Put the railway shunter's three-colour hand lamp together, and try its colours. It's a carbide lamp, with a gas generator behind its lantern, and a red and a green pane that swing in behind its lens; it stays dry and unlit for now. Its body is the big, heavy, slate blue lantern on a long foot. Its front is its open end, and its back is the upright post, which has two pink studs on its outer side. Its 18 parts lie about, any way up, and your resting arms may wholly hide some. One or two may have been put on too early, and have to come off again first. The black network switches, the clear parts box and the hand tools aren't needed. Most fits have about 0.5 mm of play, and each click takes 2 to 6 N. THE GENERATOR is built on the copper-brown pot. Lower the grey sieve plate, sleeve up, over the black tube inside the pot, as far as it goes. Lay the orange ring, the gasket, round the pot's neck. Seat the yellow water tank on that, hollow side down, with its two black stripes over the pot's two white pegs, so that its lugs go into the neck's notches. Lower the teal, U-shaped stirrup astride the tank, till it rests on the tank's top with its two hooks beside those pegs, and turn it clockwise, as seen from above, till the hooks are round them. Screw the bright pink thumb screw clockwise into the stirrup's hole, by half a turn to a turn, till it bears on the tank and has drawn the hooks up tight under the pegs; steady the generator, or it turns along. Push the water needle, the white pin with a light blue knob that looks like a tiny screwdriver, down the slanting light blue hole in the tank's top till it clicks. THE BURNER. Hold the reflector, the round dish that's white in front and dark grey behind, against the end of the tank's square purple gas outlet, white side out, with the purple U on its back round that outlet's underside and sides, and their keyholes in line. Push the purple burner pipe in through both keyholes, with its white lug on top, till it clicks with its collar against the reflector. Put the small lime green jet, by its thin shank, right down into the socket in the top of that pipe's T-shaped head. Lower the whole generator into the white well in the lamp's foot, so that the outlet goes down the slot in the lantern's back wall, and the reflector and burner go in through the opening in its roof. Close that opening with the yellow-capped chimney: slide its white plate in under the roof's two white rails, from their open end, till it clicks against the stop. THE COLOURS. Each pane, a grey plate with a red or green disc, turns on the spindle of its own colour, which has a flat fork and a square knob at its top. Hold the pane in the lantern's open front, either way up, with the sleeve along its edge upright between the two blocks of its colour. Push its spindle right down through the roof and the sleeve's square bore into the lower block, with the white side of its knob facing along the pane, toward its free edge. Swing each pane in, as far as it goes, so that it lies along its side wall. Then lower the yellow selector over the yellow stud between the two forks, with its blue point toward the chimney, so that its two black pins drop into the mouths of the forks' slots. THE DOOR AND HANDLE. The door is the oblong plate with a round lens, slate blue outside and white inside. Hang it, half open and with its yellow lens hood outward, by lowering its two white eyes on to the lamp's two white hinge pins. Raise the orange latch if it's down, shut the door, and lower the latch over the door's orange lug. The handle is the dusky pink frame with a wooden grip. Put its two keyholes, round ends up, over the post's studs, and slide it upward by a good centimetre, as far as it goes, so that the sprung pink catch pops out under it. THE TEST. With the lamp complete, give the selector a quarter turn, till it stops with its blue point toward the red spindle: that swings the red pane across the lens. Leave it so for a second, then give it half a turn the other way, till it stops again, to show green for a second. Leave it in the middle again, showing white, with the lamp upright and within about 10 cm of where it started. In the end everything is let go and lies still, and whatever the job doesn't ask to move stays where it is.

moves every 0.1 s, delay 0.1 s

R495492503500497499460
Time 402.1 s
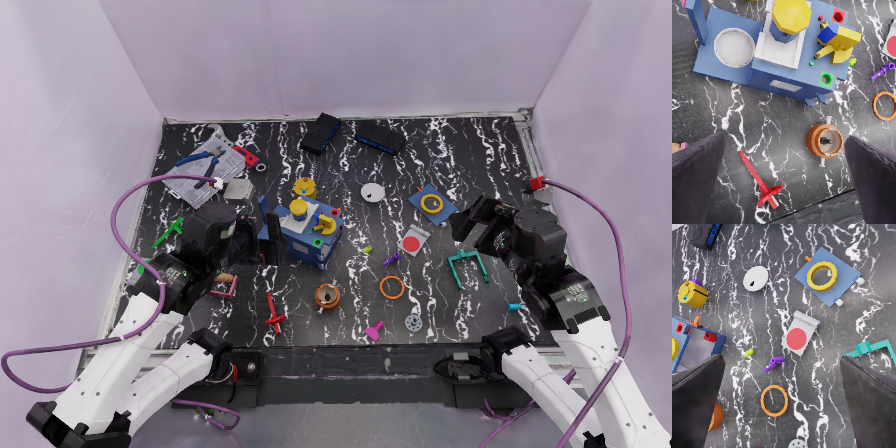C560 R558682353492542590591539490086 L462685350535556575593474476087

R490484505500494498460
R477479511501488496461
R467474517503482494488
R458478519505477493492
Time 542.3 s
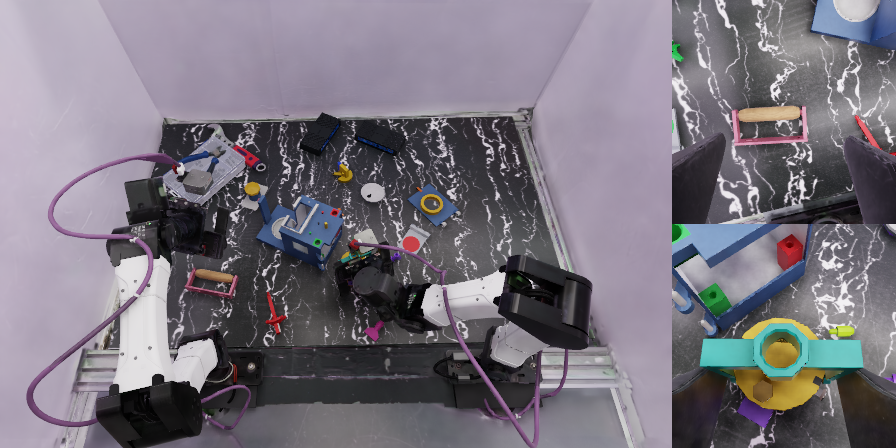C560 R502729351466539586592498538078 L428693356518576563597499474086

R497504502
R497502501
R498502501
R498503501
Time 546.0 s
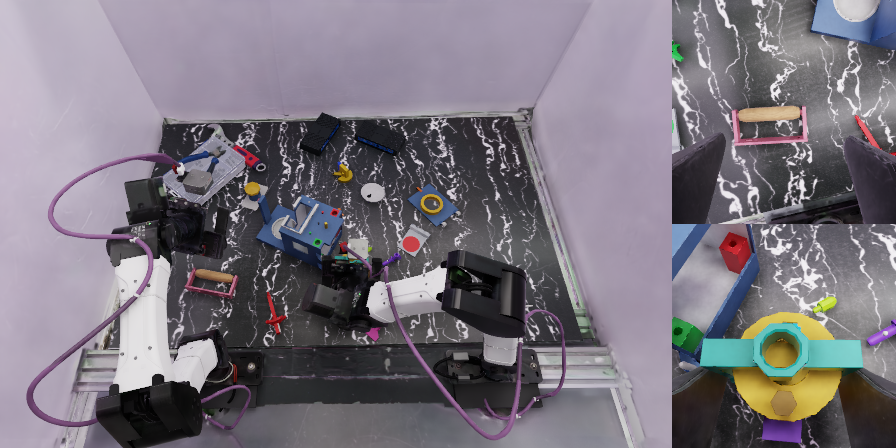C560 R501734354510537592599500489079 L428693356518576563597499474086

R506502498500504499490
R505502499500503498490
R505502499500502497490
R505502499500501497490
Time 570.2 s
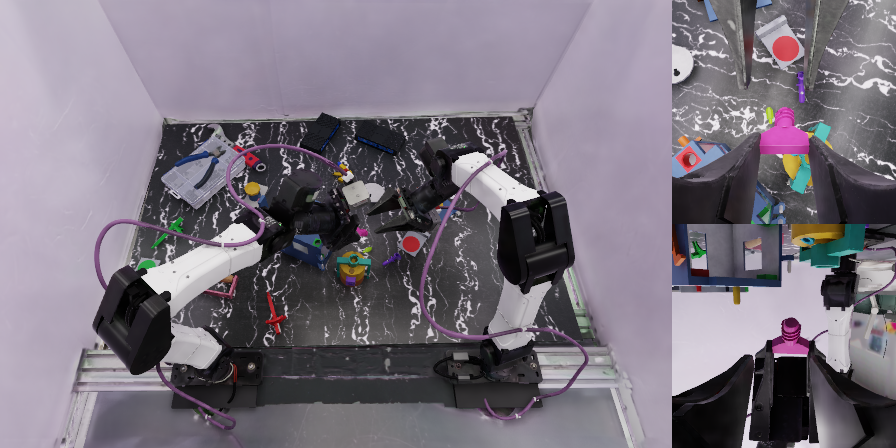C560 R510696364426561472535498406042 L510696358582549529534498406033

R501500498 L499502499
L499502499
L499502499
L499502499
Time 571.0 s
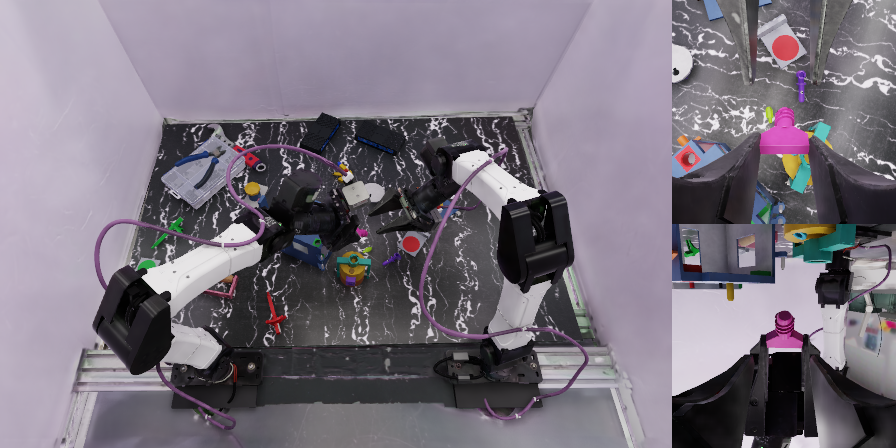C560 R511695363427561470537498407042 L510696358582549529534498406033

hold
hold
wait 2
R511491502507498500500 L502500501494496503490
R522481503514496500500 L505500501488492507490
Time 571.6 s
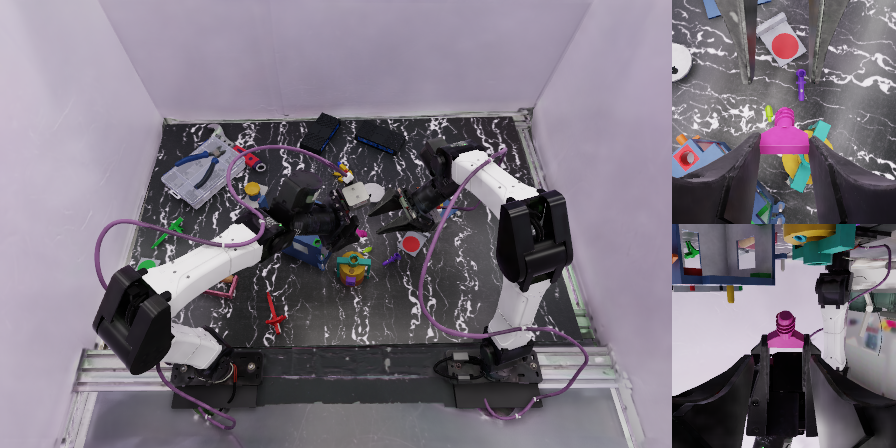C560 R511696363427561469537497407042 L509697358582549529534498406033

R529478503521494500500 L506501501482488510490
R532477499525492499500 L508501502480484512490
R530478493528490499500 L503504500479482513490
R527480491529488498500 L499509498478480515490
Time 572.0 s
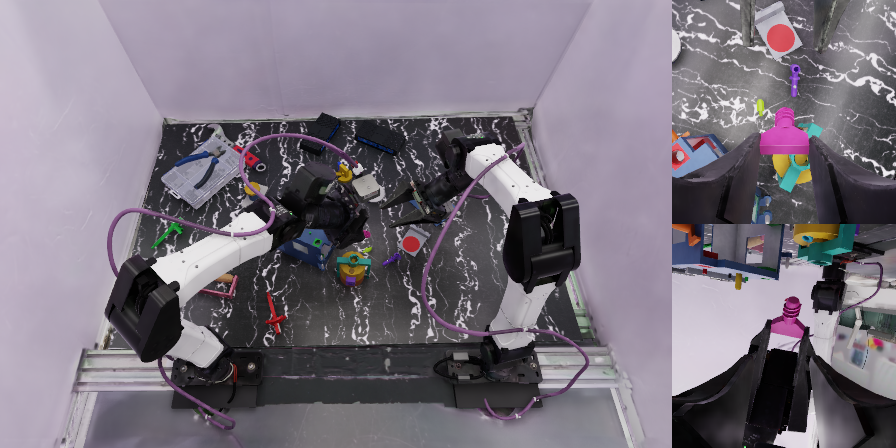C560 R519692365428565477540512409042 L512697358576559527541489409033

R527483492529488497500 L497509497479479517490
R528487493529488496500 L496509496480478518490
R528489493529489495500 L494509494481477519490
R528490493529489495500 L492508493482476519490
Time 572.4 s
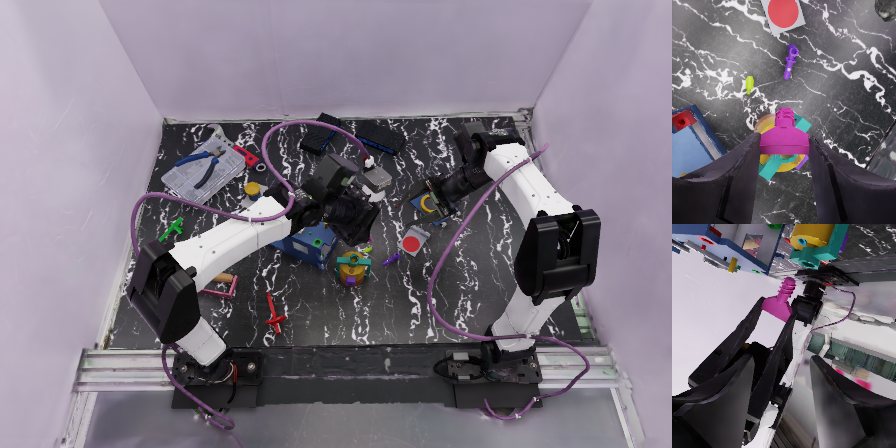C560 R526687362431571487549533419042 L514699358563573526556480419033

R528493492529488493500 L489508492484476520490
R528497491528488492500 L488508491486476521490
R528501491526488491500 L486507490488476523490
R528502491526488490500 L485506489489476524490
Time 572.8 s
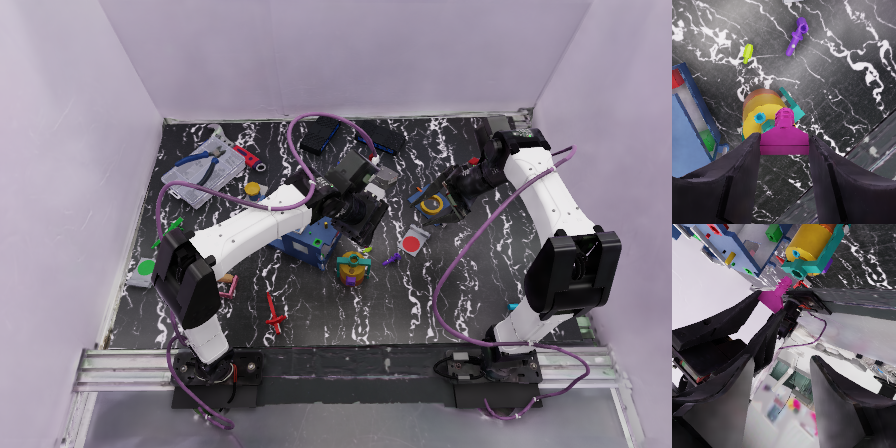C560 R534684359436577500558549435042 L513701356546586524572480434033

R528503493526488489500 L483507489491475524490
R528503493526488489500 L480508489493475525490
R529504495527488488500 L481514491495481520490
R529504497527488487500 L483517495498486515490
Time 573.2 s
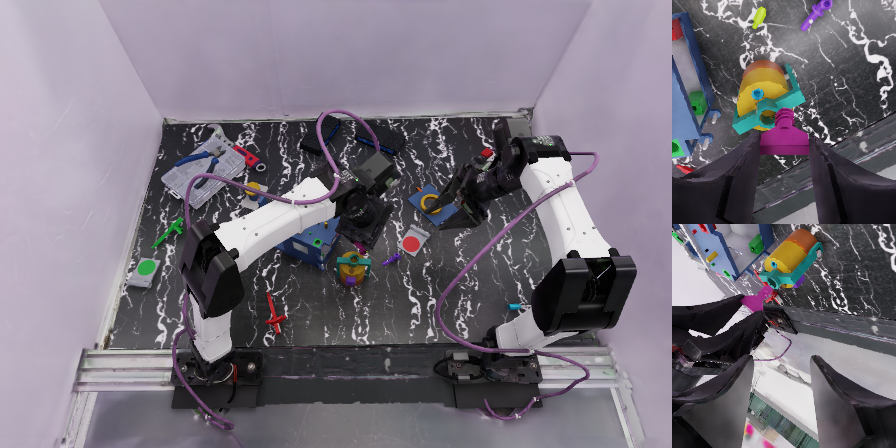C560 R542685356442581511569556453042 L512703353525594523585490449033

R530505498527487486500 L486513498500491510490
R529504500527487485500 L488509500500493507490
R530505500526488484500 L491506500501495506490
R530505501526488483500 L492505499501496505490
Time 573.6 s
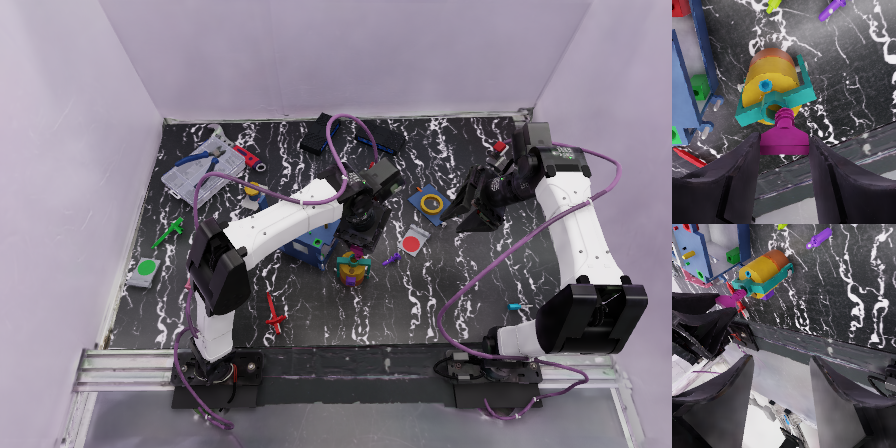C560 R550686353450583523579555473042 L510706353518596523589494455033

R531505501525488482500 L492505499501496505490
R532505502525488481500 L493504500501496505490
R532506503524489480500 L494502500501497504490
R532506503524489479500 L495501500500498503490
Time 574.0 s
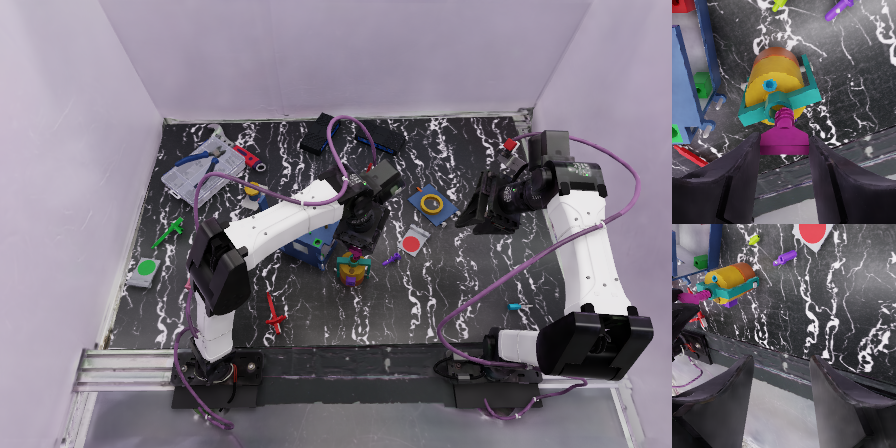C560 R559688350459584535588547492042 L509707353515596524590496457033

R532505504523489478500 L496501499
R533505504523489477500 L498501499
R533505505522490477500
R532506506520491478500
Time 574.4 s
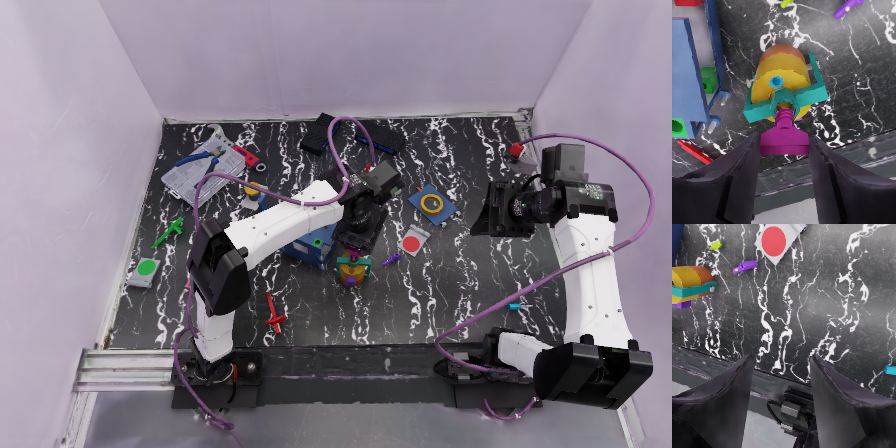C560 R567690348470583547595530508042 L508707353513596524591498458033

R526505508517493482500
R522506509514494484500
R518508509511496487500 L502499501
R516508509510497489500 L502499501
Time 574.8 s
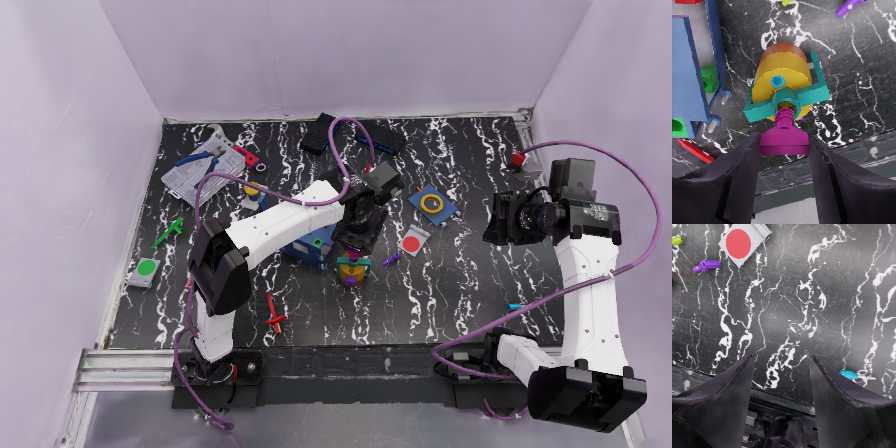C560 R574693347478581555597514518042 L508708353512596524591499458034

R514508509510498490500 L502498501
R513506509510498491500 L502498501
R513506509510498491500 L502498501
R513505509509498491500 L502498501
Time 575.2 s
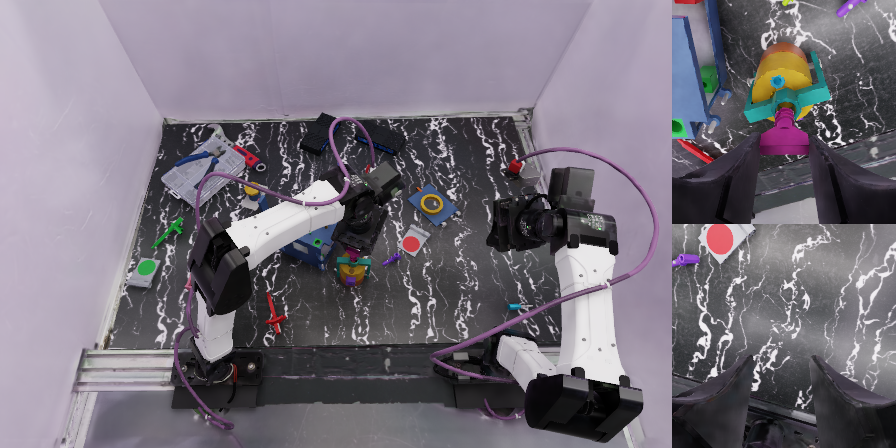C560 R577696347482580557597506522042 L508708353512596523591499458034

R511504510508499493500 L501498501
R508502510507500495500
R507501510506500496500
R506500510506501497500
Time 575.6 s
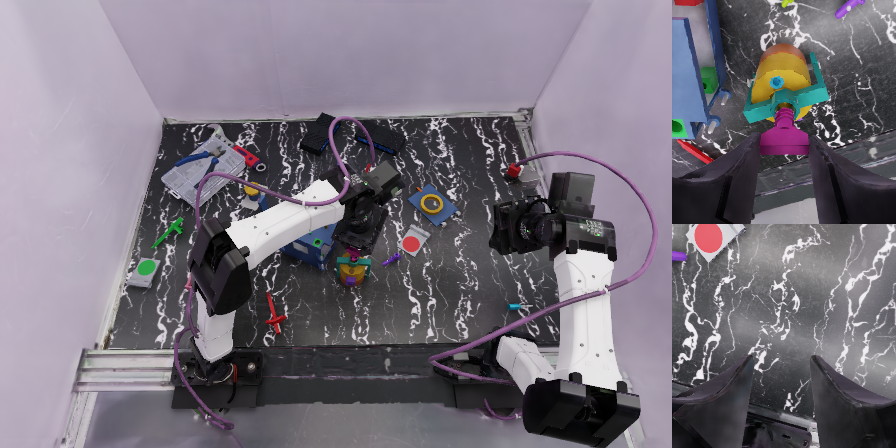C560 R579697347484579559597502524042 L508708353512596524591499458034

R506500509505501497500
R506500509505501497500
R505500508505501498500
R503499507504501499500
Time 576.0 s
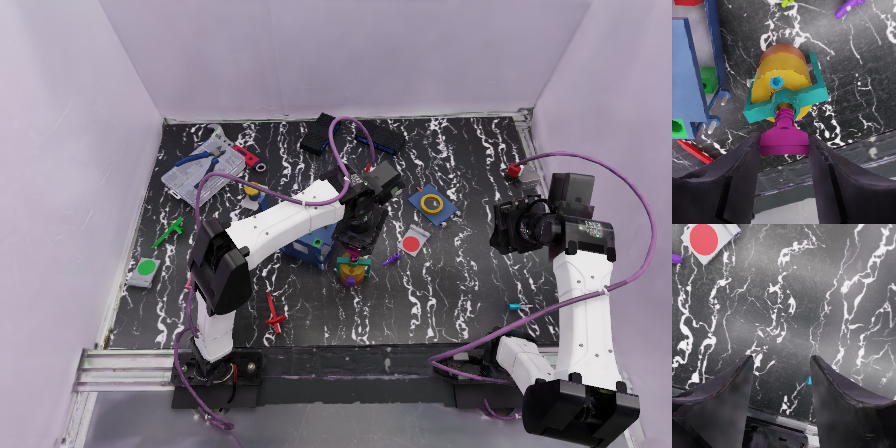C560 R580697347485579560597500523042 L508708353512596524591499458034

R502498505503500499500
R501498503
hold
hold
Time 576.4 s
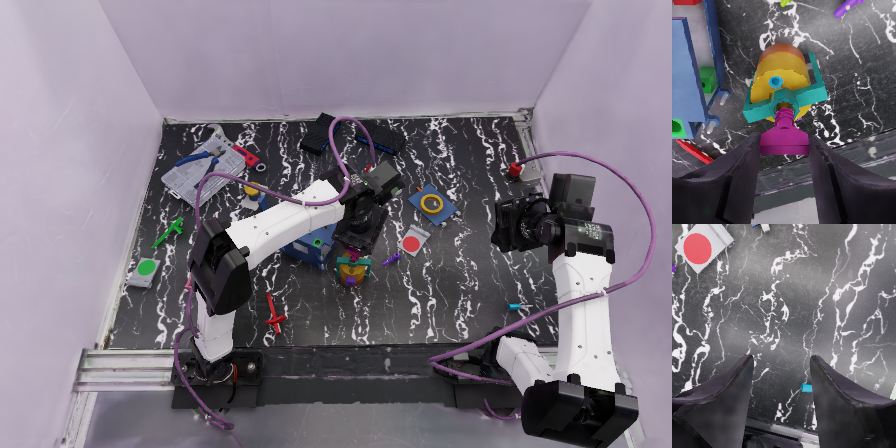C560 R581697349487577563597498523042 L508708353512596523591498458034

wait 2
L500501500
L500502500
L500503500
L500504500
L500504500
L500504500
L499504499
L499504499
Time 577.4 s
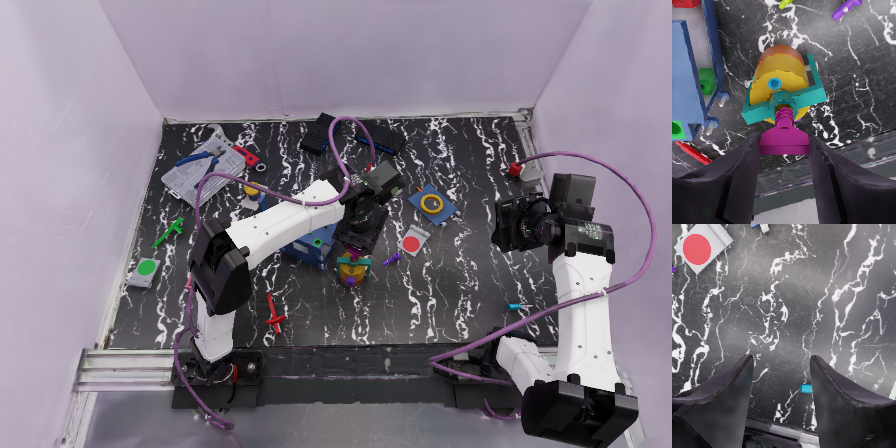C560 R581697350487576563597497523042 L508708353513596524591498458034

L499504499
L499504499
L498503499
L499502500
hold
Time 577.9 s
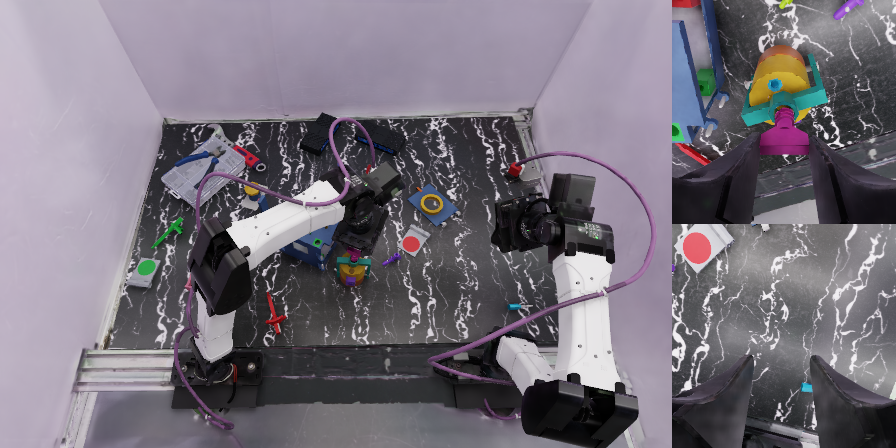C560 R581697349487577563597498523042 L508709353513596524591498458034

hold
hold
L499500499
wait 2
L500500500
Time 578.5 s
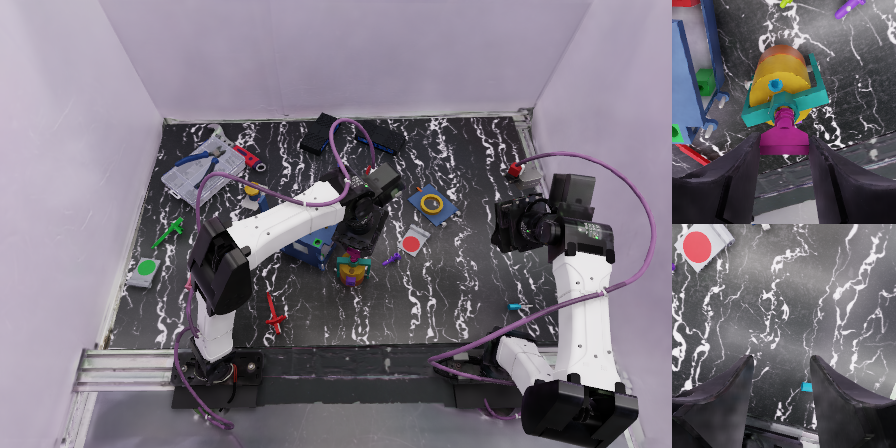C560 R581697349487577563597498523042 L508709353512596523591498458034

hold
L500500500
L500501500
hold
L500500500
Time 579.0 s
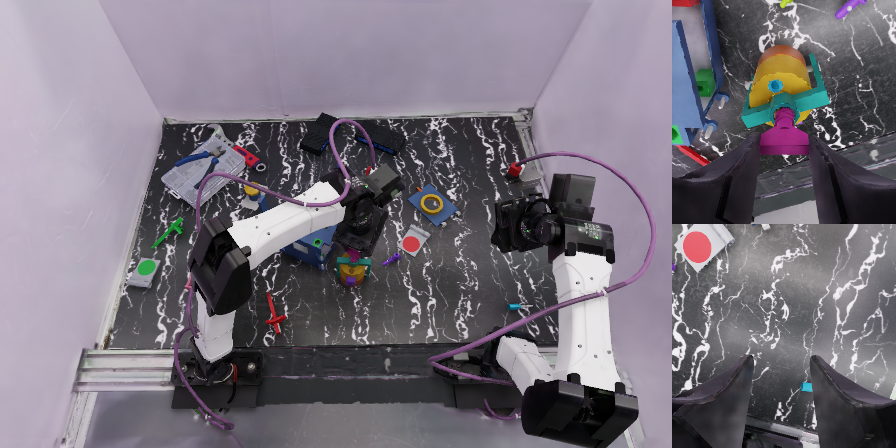C560 R581697349487577563597498523042 L508710353512596523591499458034

L500500500
hold
hold
hold
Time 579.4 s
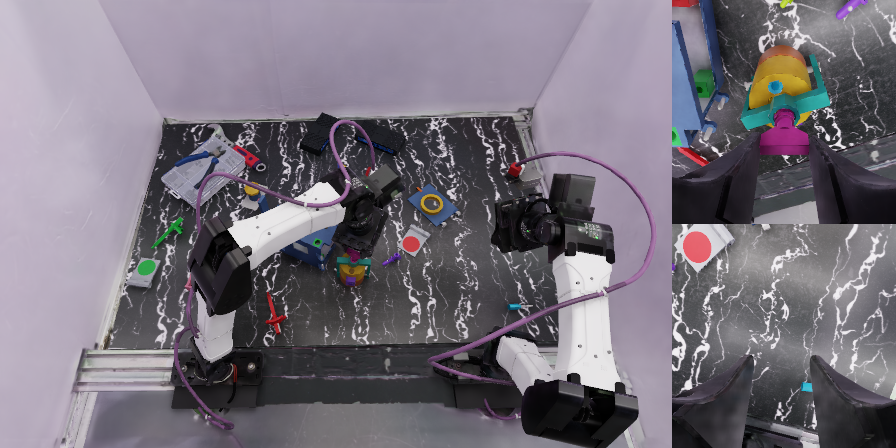C560 R581697349487577563597498523042 L508710353512596523591499458034

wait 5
L500501500
L500505500
L500507500
L501508501
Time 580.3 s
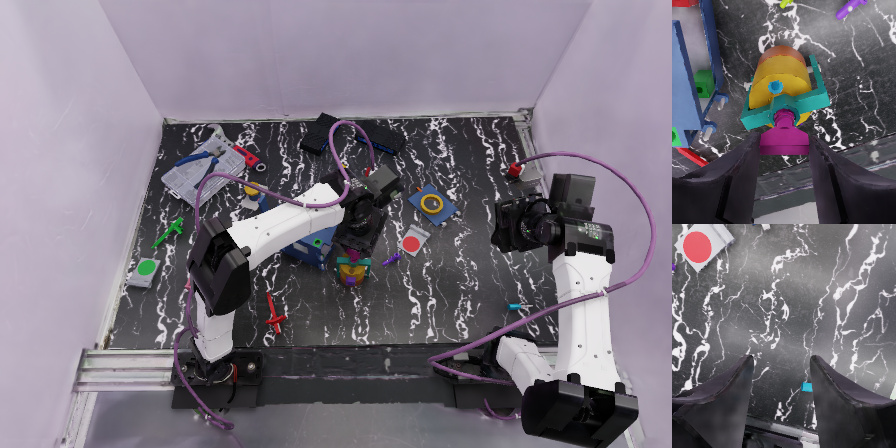C560 R581697349487577563597498523042 L508710353513596524591498458034

L501505501
L502503501
L501501501
hold
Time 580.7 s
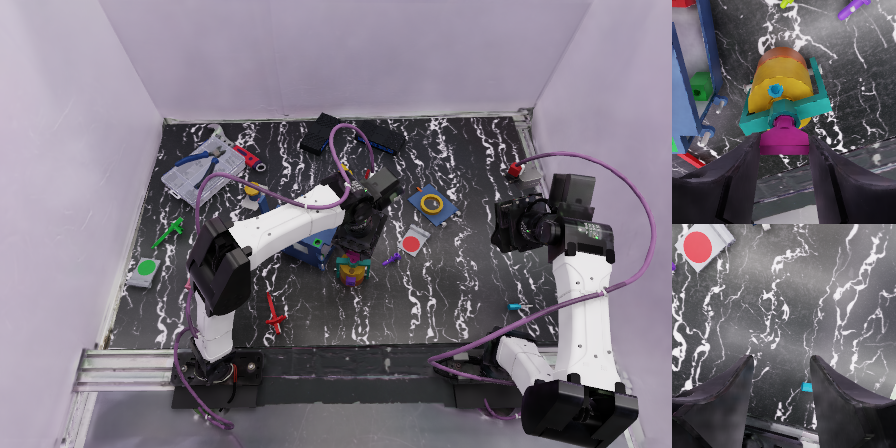C560 R581697349487577563597498523042 L508712352512596523591498458034

hold
L500500501
L499500502
L499500503
L498500503
L499500502
L499500502
L499500502
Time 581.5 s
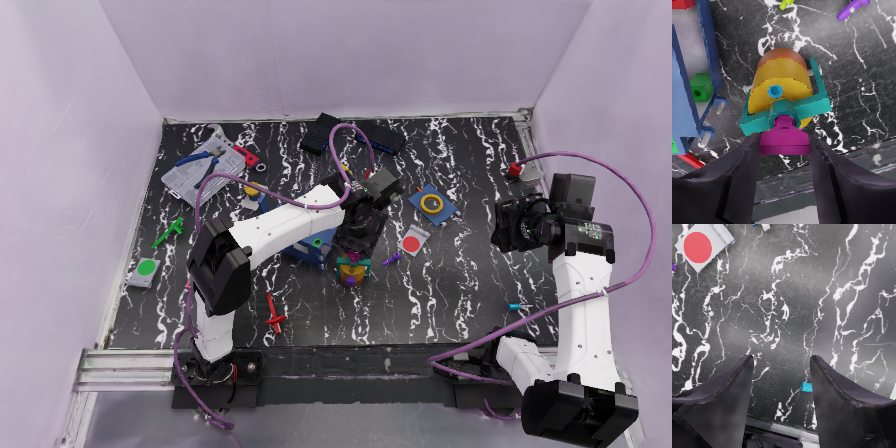C560 R581697349487577563597498523042 L508712353513596524591498458034

L499500502
hold
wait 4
L500500500500500500527
L500500500500500500527
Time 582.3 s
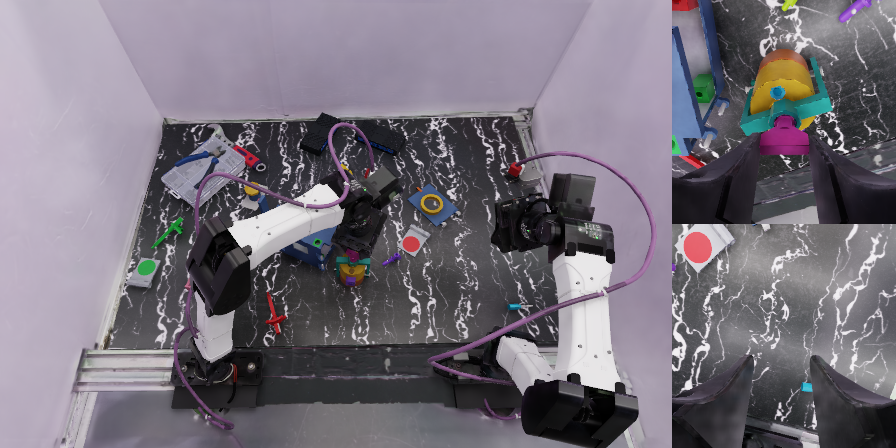C560 R581697349487577563597498523042 L508712353513596524591498458034

L500500500500500500526
hold
hold
hold
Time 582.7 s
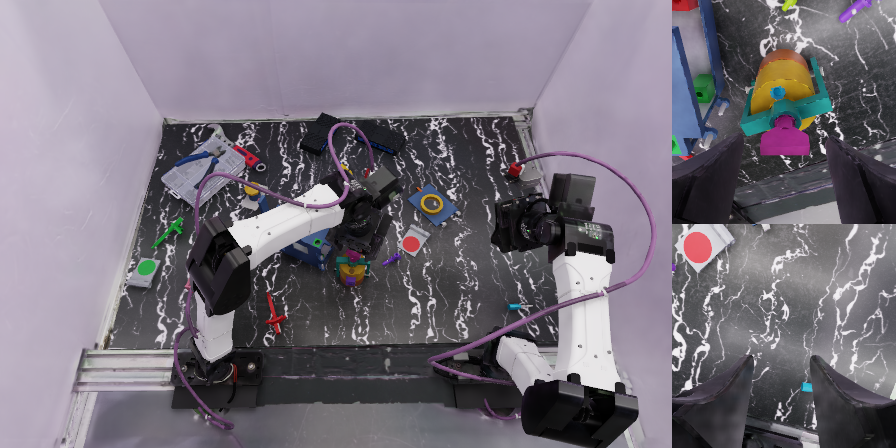C560 R581697349487577563597498523042 L508712353513596524591498458059

hold
L500490498
L500480497
L499471495
L499464494
L497474493
L495485493
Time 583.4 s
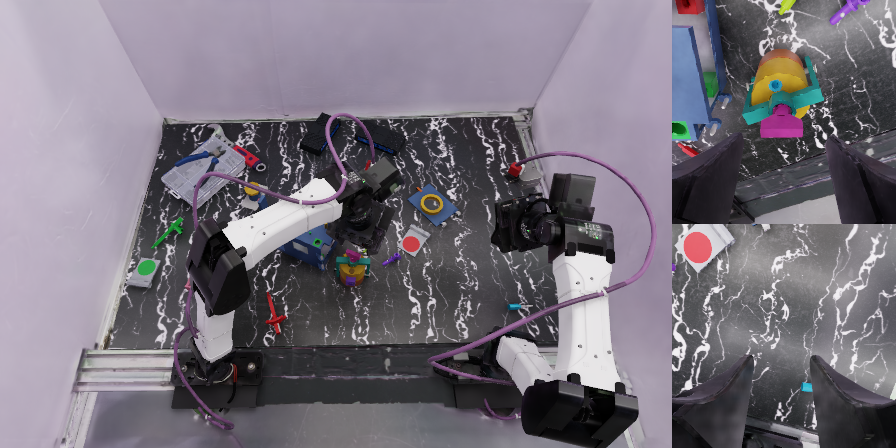C560 R581697349487577563597498523042 L509706354515596525591497458059

L494495493498500503500
L495498493498500503500
L498497495
L498497496
